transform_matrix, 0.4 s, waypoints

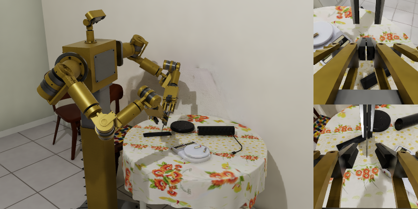R 382 -14 144, 0 70 -71, 100 -1 -1, 38. L 384 45 133, 0 -71 -71, -100 -1 0, 2. Camera 929 -1620 875, -32 88 -34, 94 34 0
right matrix: 0.011 1.000 0.002 0.382 0.711 -0.009 0.703 -0.014 0.703 -0.006 -0.711 0.144; gripper: 0.038
left matrix: 0.008 -1.000 0.002 0.384 -0.709 -0.007 -0.705 0.045 0.705 0.004 -0.709 0.133; gripper: 0.002

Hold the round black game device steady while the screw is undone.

right matrix: 0.015 1.000 0.013 0.395 0.686 -0.020 0.727 0.010 0.727 -0.002 -0.686 0.140; gripper: 0.043
left matrix: 0.106 -0.994 0.039 0.403 -0.740 -0.105 -0.665 0.104 0.664 0.041 -0.746 0.160; gripper: 0.000
